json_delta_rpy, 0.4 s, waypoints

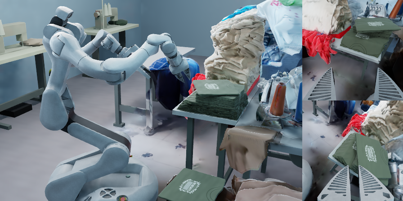R 497 49 243, 36 58 -73, 89 1 45, 25. L 278 353 182, 76 0 -65, 0 -100 -1, 119. Base. Camera 336 -1858 806, -2 94 -34, 100 2 0

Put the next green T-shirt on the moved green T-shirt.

{"right": {"position": {"x": 57.9, "y": 34.8, "z": -48.3}, "rotation": {"roll": -1.5, "pitch": 4.8, "yaw": 1.7}, "grip": 0.22}, "left": {"position": {"x": 0.1, "y": 0.1, "z": 0.0}, "rotation": {"roll": 0.1, "pitch": 0.0, "yaw": 0.0}}}
